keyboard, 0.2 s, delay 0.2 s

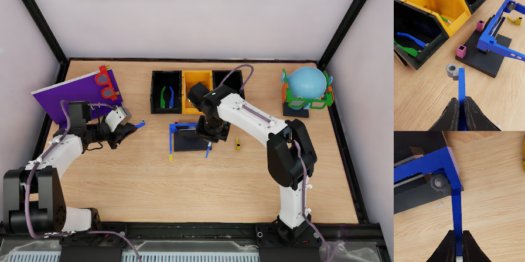R 59 858 461, -1 100 4, 96 2 -28, 6. L -203 825 483, 73 53 44, 54 -4 -84, 6. Camera 964, 1 87 50, 100 -1 0

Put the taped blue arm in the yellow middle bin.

R> a9 w6 e12 x6 L> x6
